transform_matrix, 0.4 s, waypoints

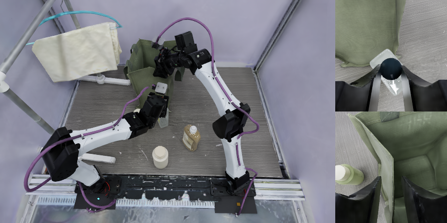R 440 47 293, 27 84 -47, 95 -32 -2, 34. L 336 25 182, 89 -25 -39, -27 -96 -1, 33. Camera -146 -9 909, 52 0 -86, 2 -100 0
right matrix: 0.167 0.947 0.274 0.440 0.440 -0.320 0.839 0.047 0.882 -0.020 -0.470 0.293; gripper: 0.034
left matrix: 0.371 -0.271 0.888 0.336 -0.110 -0.963 -0.248 0.025 0.922 -0.006 -0.387 0.182; gripper: 0.033

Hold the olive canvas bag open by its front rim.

right matrix: 0.167 0.947 0.274 0.440 0.440 -0.320 0.839 0.046 0.883 -0.019 -0.470 0.295
left matrix: 0.388 -0.266 0.882 0.325 -0.127 -0.964 -0.235 0.037 0.913 -0.021 -0.408 0.224; gripper: 0.000
